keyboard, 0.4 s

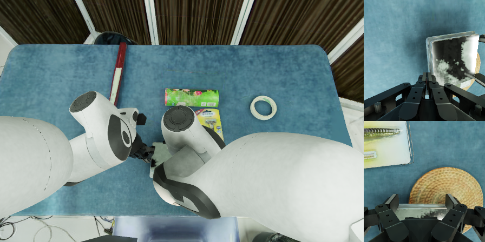R 17 782 181, 6 100 -4, -3 -4 -100, 76. L -111 764 178, 32 93 -18, 93 -34 -11, 1. Camera 829, 1 92 38, 100 -1 0

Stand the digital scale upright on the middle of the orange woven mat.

R> d23 f27 s25 q1 x1 L> d14 f26 s26 x1
